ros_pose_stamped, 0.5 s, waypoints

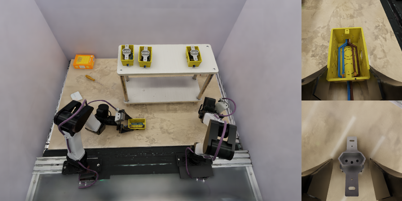R 242 -454 26, 34 -61 -72, -88 -48 0, 67. L 220 35 31, -7 -98 -18, -100 7 1, 60. Camera -166 -26 983, 50 -6 -87, -7 -100 3
right_pose: {position: {x: 0.2421, y: -0.4542, z: 0.0260}, orientation: {x: 0.797, y: -0.471, z: 0.325, w: 0.192}}
right_gripper: {position: 0.0672}
left_pose: {position: {x: 0.2196, y: 0.0349, z: 0.0312}, orientation: {x: 0.528, y: -0.558, z: 0.433, w: 0.471}}
left_gripper: {position: 0.0599}

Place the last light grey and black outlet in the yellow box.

right_pose: {position: {x: 0.2418, y: -0.4549, z: 0.0267}, orientation: {x: 0.795, y: -0.471, z: 0.324, w: 0.200}}
right_gripper: {position: 0.0278}
left_pose: {position: {x: 0.2197, y: 0.0350, z: 0.0311}, orientation: {x: 0.527, y: -0.560, z: 0.433, w: 0.471}}
left_gripper: {position: 0.0195}
